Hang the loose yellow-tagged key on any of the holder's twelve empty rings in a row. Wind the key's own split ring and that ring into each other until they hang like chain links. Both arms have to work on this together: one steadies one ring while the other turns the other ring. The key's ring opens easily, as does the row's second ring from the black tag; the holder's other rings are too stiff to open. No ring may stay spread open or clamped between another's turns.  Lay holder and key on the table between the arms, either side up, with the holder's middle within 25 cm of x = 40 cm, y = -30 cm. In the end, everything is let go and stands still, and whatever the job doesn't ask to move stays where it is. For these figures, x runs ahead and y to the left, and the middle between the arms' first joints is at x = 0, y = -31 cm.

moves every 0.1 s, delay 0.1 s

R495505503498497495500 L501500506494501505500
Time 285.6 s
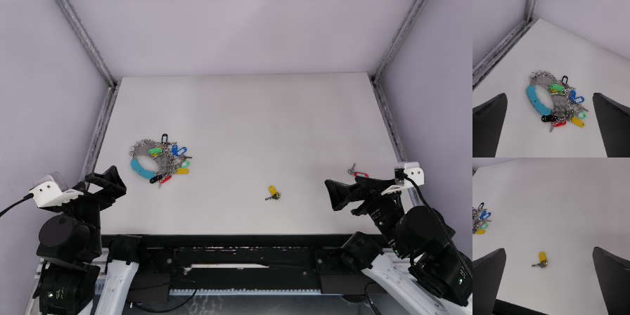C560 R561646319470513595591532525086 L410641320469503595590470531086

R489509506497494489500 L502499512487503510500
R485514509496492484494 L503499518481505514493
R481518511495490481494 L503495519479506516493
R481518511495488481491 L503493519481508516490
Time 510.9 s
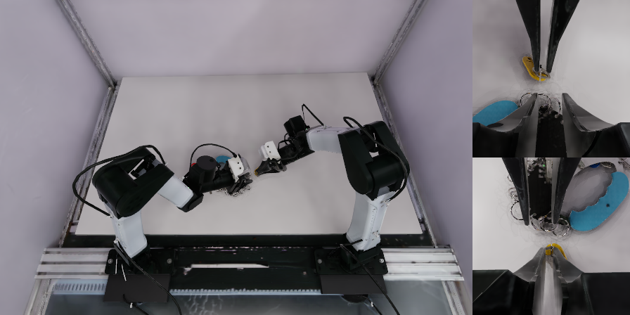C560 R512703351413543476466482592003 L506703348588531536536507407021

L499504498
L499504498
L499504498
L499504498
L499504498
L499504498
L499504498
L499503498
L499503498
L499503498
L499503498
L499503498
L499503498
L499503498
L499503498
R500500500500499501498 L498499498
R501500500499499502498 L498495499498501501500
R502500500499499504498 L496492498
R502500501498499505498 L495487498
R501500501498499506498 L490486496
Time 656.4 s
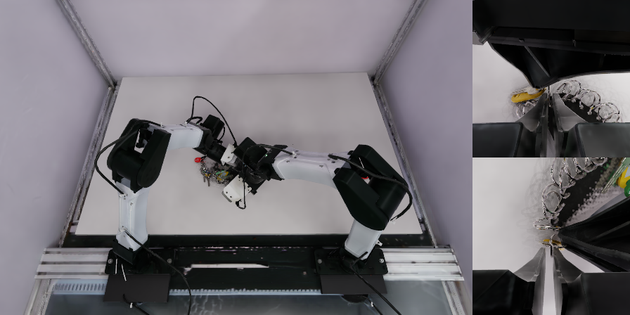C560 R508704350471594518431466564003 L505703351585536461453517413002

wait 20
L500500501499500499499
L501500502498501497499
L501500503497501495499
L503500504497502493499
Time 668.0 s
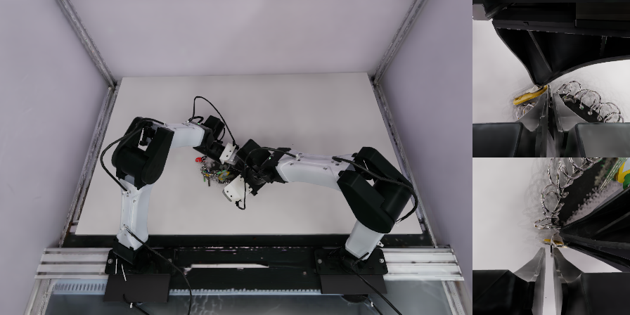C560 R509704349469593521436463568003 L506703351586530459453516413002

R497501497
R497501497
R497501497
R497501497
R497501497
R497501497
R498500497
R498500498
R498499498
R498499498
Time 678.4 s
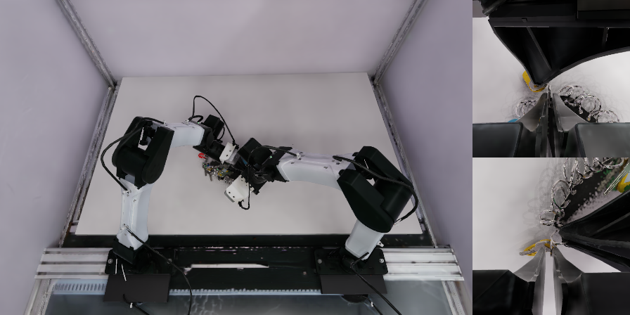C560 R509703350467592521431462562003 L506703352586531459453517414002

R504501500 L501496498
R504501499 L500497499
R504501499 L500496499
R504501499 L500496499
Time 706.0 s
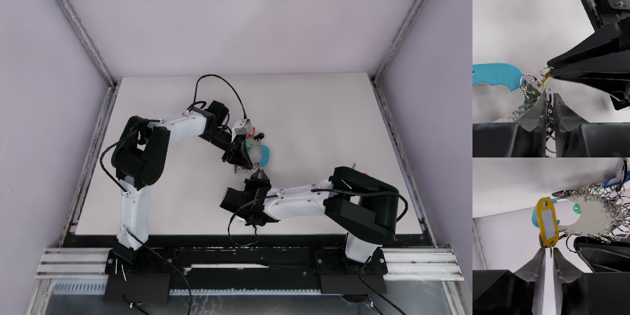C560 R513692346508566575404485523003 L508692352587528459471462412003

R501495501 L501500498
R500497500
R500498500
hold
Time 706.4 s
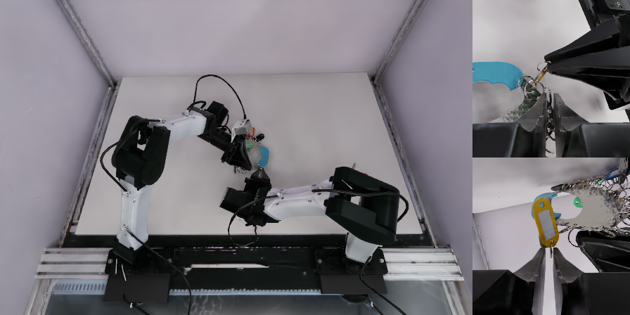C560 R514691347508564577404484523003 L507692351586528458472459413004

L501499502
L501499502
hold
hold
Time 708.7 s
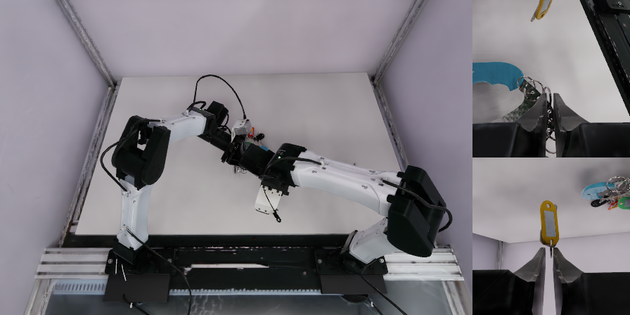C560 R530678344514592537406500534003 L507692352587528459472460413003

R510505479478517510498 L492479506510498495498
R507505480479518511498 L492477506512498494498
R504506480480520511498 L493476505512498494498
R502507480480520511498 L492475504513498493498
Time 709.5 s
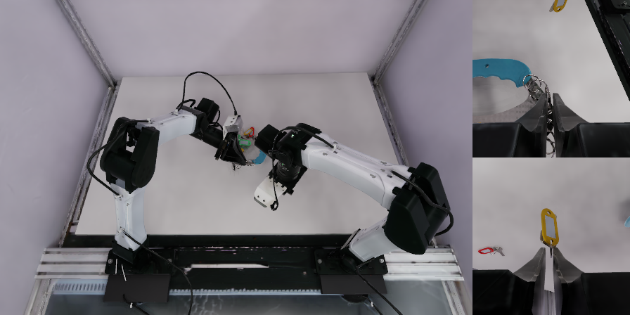C560 R536680336502600502423500564003 L502688354589528465474468409003

R493509483480522509498 L491471502515499492499
R491508484480523509498 L490471502515499492499
R489506485479523509498 L490470502514499492499
R489505486479523509498 L489471501513499493499
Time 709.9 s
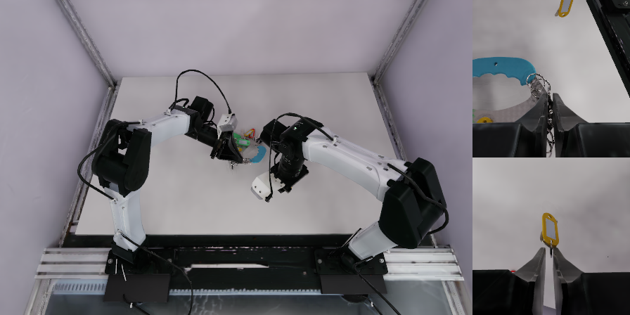C560 R537683333493599488438505578003 L499684355591528468475473407002

R487504486479523509498 L489471500512498493499
R487504486479524509498 L488471498512498493499
R486503486479524509498 L488471496511499493499
R485502488479524509498 L488471498512499493499
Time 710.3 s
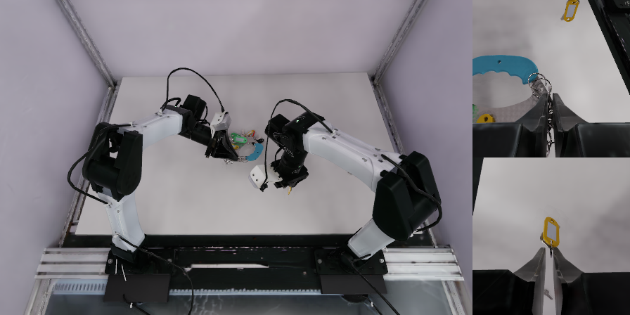C560 R536685331483596477454513588003 L496681355592528472478477405002

R484500489479524509498 L488472497512499493499
R483499490479523509498 L487473495511499493499
R482498492478523510498 L487472493511499493499
R482497493478523510498 L488472493511499493499
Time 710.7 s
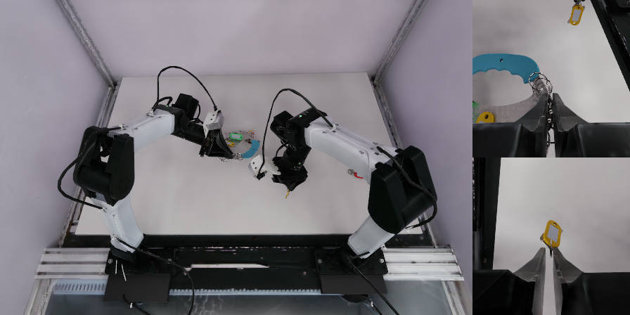C560 R534686329471590468473524593003 L492678355593528476480482404002

R481496494478524510498 L488472493511499493499
R481495495478523510498 L488473492510500493499
R480493497477523510498 L488474492511500492499
R479493499477523510498 L487475491511500492499
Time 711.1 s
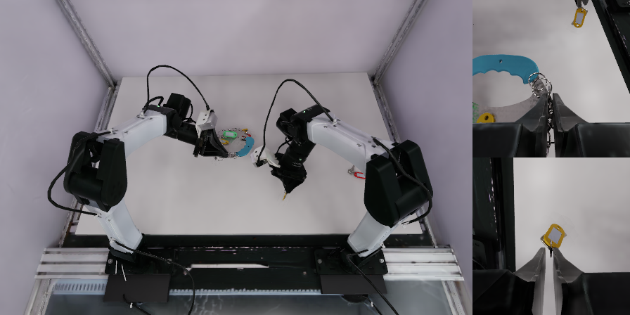C560 R532686328459583462490537592003 L488675355594528479483485403002

R479492501477523510498 L488474489510499492499
R479491502477523510498 L488473489510499492499
R479490505477523511498 L489473489510499492499
R480489507477523511498 L489474489509499492499
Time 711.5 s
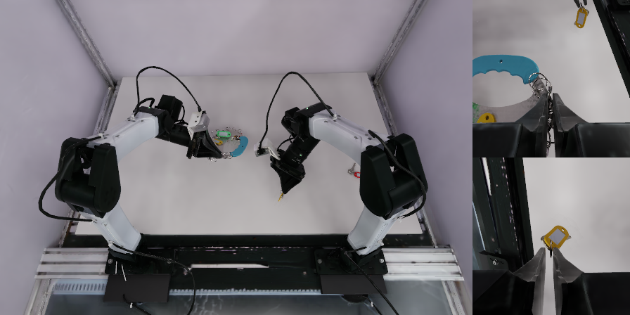C560 R529685328447574458506553585003 L483673353595528483486488402002

R480489509478522512498 L489476489508499493499
R480488511478522512498 L489477487508499493499
R480487513478522512498 L489478487508498494499
R481487515477522513498 L489479486508498494499
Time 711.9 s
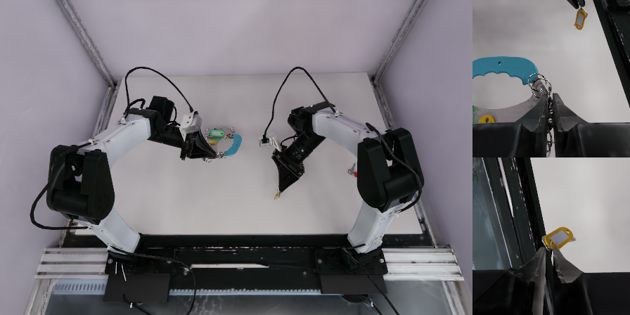C560 R527684329435563458519567572003 L479671351595527486489489401002

R483486517477522513498 L490479486508498494499
R484485519477521513498 L490480487507498494499
R485485520478520513498 L491482486507498494499
R486485519480518513498 L492483487507498494499
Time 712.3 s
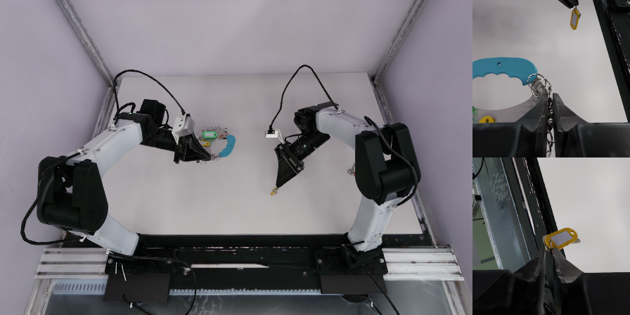C560 R525682333422550462527581551003 L475668348596527491494490401002

R487486517483516513498 L494484488507499494499
R489487517484514512498 L495484490507499494499
R490488516485513512498 L496485491507499494499
R492490516485512511498 L496486490507499494499
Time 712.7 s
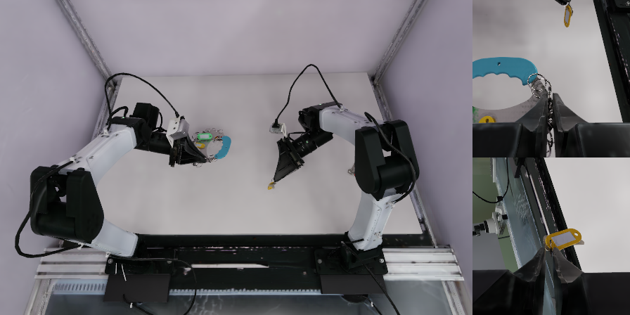C560 R523680336416542466528588539003 L472668346596527494496490401002

R492490516486511511498 L496486490507499494499
R493491513489509510498 L498485493507500494499
R493492510492506508498 L500486495507501494499
R493492508495504508498 L502487496507502495499
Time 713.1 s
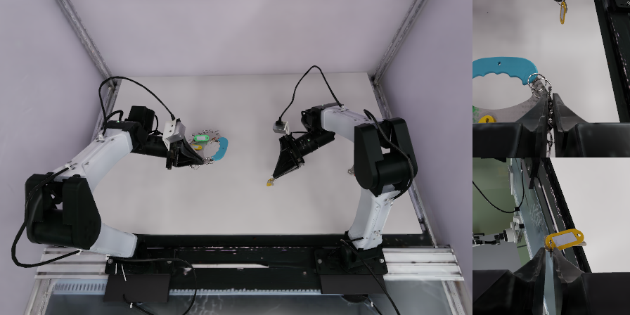C560 R523679338412536469528592528003 L471667345596527496499490400002

R494493507495504507498 L503487496507502495499
R494494507496503507498 L503487497507502495499
R494494507496503507498 L503487497508502494499
R495495507497503506498 L502488498507501495499
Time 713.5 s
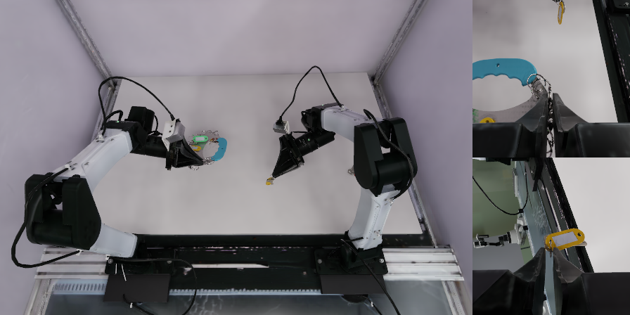C560 R522679338411534470526593526003 L471667344596526496498490400002

R496495506498502505498 L502490498506501496499
R498495504499501503498 L501495500504500498499
R499497502 L501500502
L500503502
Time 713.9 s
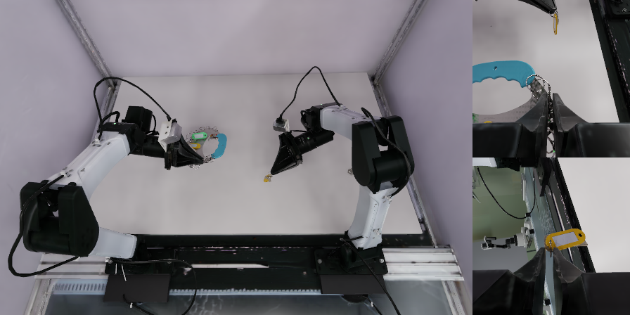C560 R521678340409529471522595524003 L471663343597522496497496400002

R501500497 L500503502
R501501497
R501501498
R501501498
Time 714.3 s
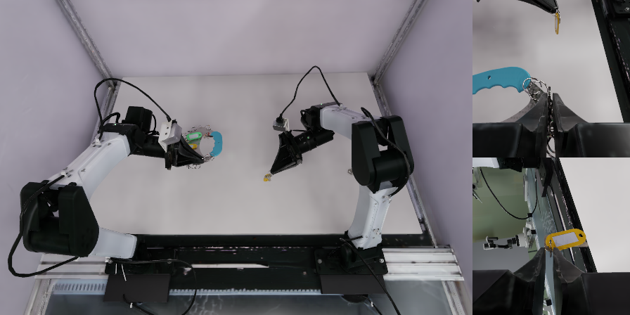C560 R521677340409528471522595523003 L471663344597522496497498400002

R501501499
hold
hold
hold
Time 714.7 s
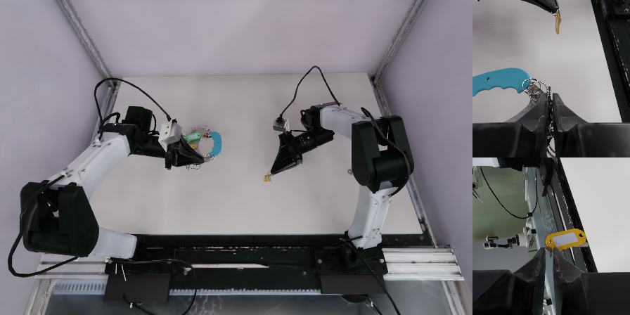C560 R521677340409528471522595523003 L471663344598522496497497400002

hold
hold
hold
hold
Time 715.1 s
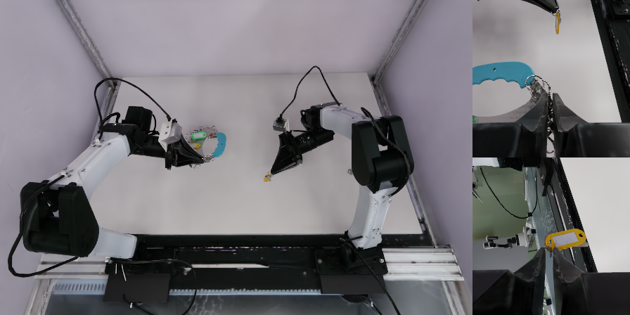C560 R521677340409528471522595523003 L471663344598522496497496400002

hold
hold
hold
hold
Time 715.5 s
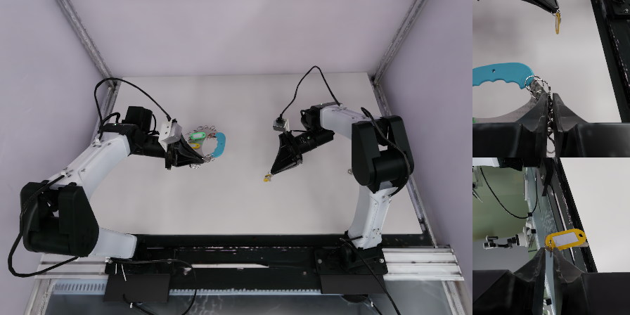C560 R521677340409528471522595523003 L471663344598522496497496400002

hold
hold
hold
hold
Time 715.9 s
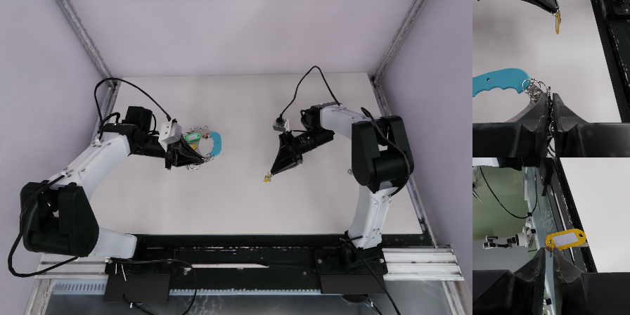C560 R521677340409528471522595523003 L471663344598522496497496400002

hold
hold
hold
hold
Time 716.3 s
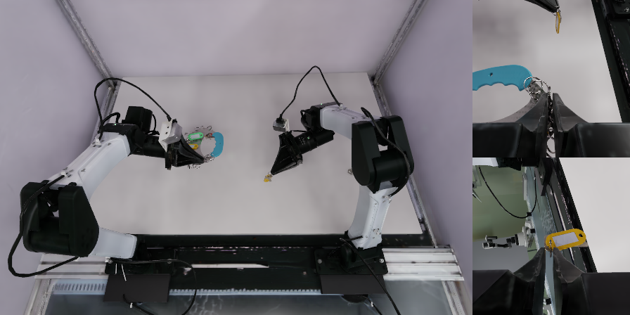C560 R521677340409529471522595523003 L471664344597522497497496400002

hold
hold
hold
hold
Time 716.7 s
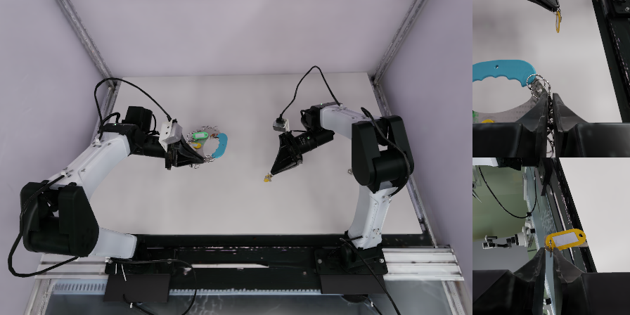C560 R521677340409529471522595523003 L471664344597523497497496400002

hold
hold
hold
hold
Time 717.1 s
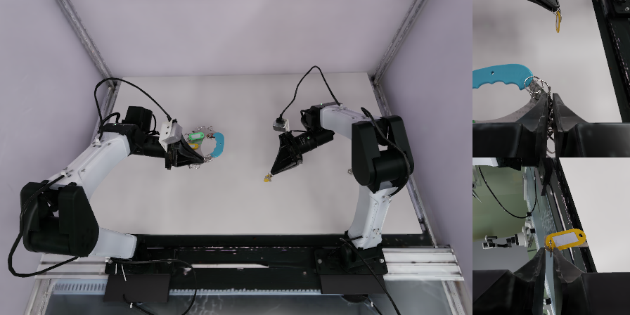C560 R521677340409529471522595523003 L471664344597523497497496400002

hold
hold
hold
hold
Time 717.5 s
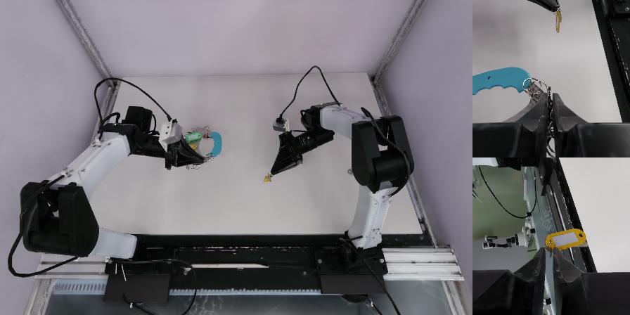C560 R521677340409529471522595523003 L471664344597523497497496400002

hold
hold
hold
hold
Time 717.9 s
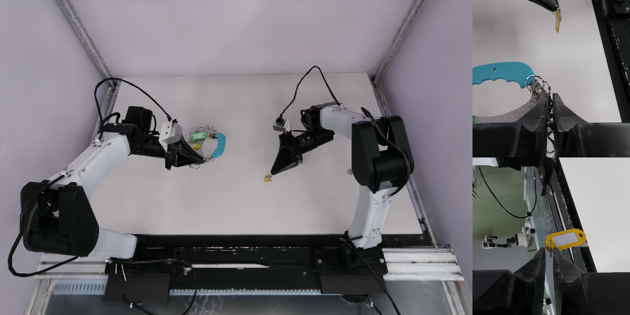C560 R521677340409529471522595523003 L471664344597523497497496400002

hold
hold
hold
hold
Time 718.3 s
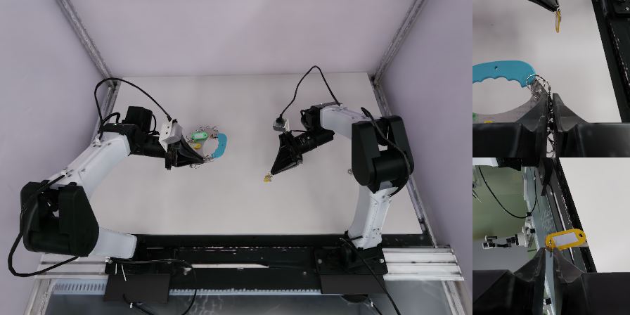C560 R521677340409529471522595523003 L471664344597523497497496400002

hold
hold
hold
hold
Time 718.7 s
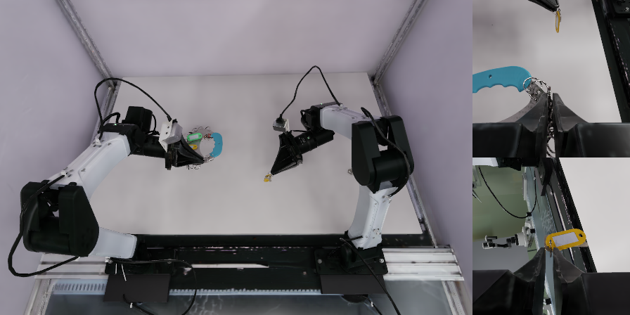C560 R521677340409529471522595523003 L471664344597523497497496400002

hold
hold
hold
hold
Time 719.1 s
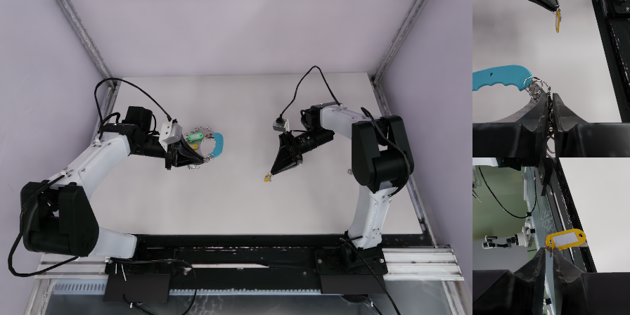C560 R521677340409529471522595523003 L471664344597523497497496400002

hold
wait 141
L502501501500494500499
L504502503500487500499
L505503504500480501499
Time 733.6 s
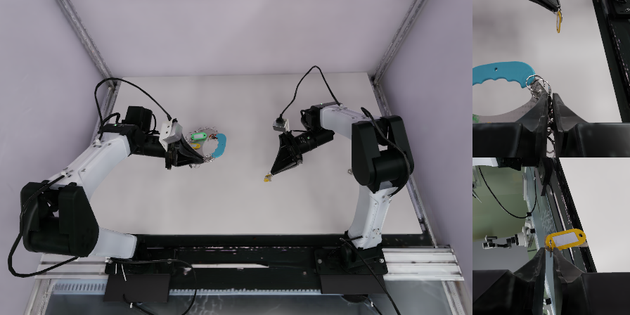C560 R521677340409529471522595523003 L471665344598522500501495400002

L507500508501476502499
L509497516503474502499
L508498522503471502499
L506501523502469502499
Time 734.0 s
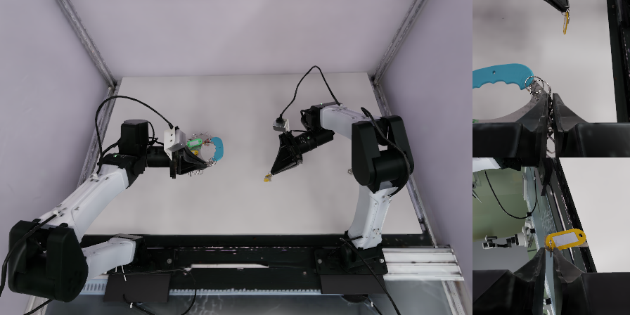C560 R521677340409529471522595523003 L473666341596523513515494401002

L505501523502467502499
L505500523503466502499
L504500524504465501499
L502501525505464501499
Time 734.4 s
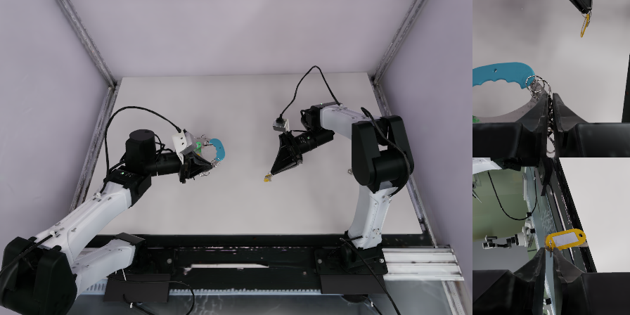C560 R521677340409529471522595523003 L478669342590529534537493407002

L501501526505463500499
L500500526506462499499
L499498526507462498499
L498496526509461497499
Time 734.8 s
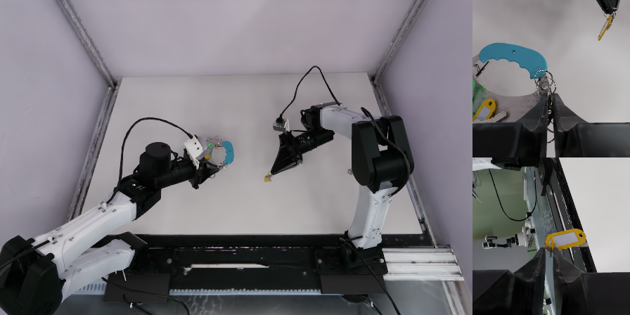C560 R521677340409529471522595523003 L481673342580534549554494416002

L497494527509460496499
L497494527509459495499
L495495527509459495499
L493495525509458494499
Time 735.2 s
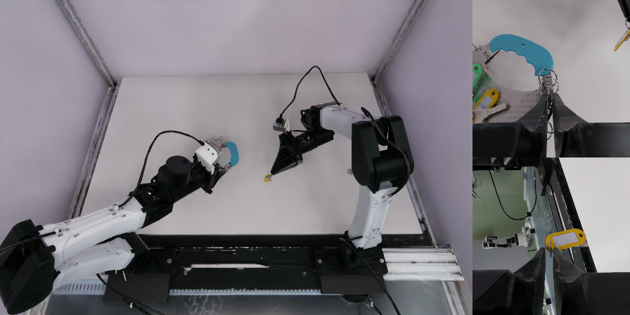C560 R521677340409529471522595523003 L485677342566536566571499429002

L492493524509458493499
L492492522509460492499
L492489522510461491499
L494489522511465490499
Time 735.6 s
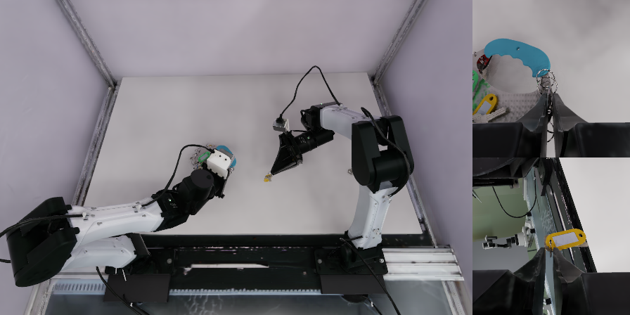C560 R521677340409529471522595523003 L487684343547538580585505448002

L494492520511468489499
L492497517510472490499
L490498514509476490499
L490497511508480490499
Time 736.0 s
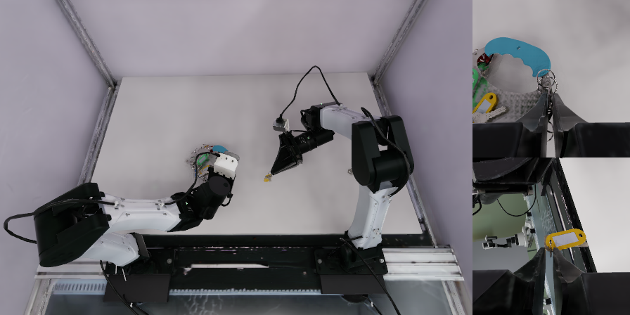C560 R521677340409529471522595523003 L488688345532535588593507464002

L490493509507483491499
L490493508507485492499
L489494507507487493499
L489497507507488494499
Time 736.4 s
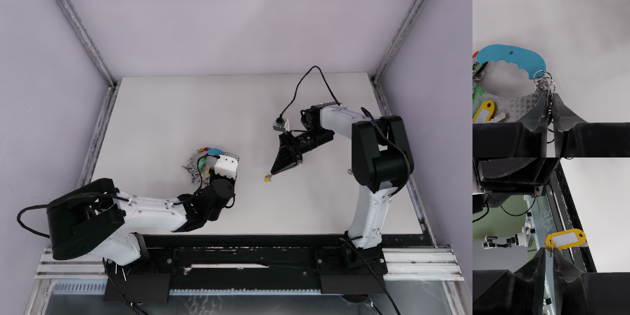C560 R521677340409529471522595523003 L489690346528532591595505469002

L489500505506488495499
L487503504505489496499
L486504503505489497499
L485502503505489497499
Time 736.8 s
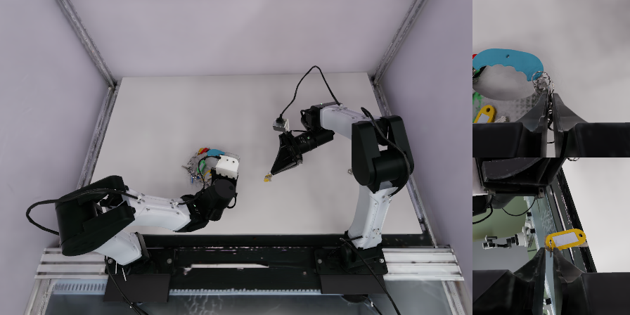C560 R521677340409529471522595523003 L490691347528530591595503470002

L484500502504489497499
L483499502504489498499
L483499501504489498499
L482499501504489498499
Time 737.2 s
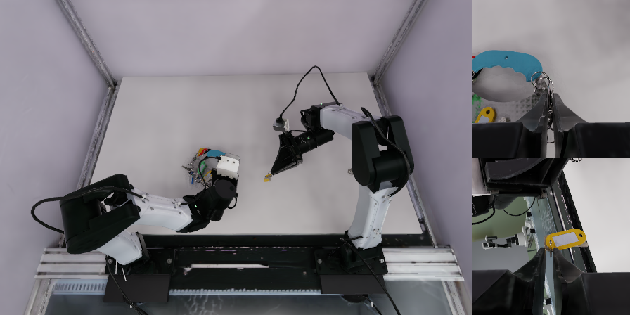C560 R521677340409529471522595523003 L490691347527530591596502471002

L483499502504489498499
L483499502503490499499
L486498503503491499499
L488498503502493500499
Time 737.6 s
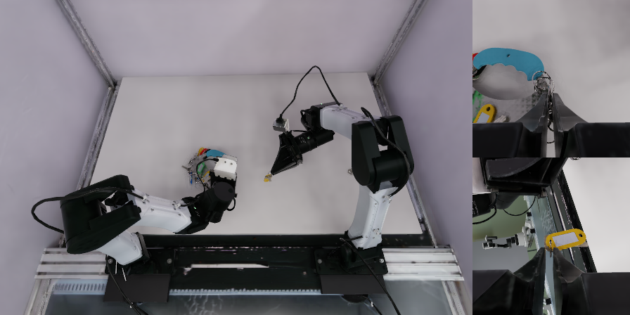C560 R521677340409529471522595523003 L489691347525528593597501474002

L491498503502494501499
L494499502502496501499
L496499502
hold
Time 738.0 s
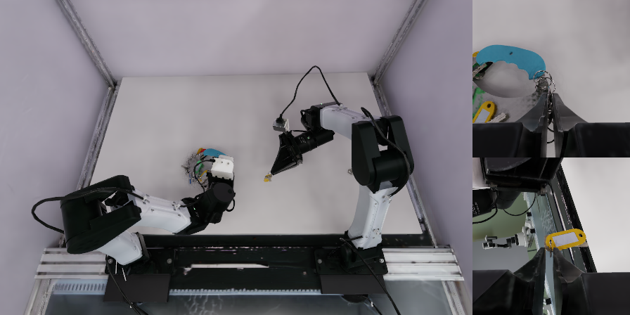C560 R521677340409529471522595523003 L486691348519526595598500480002

hold
hold
hold
hold
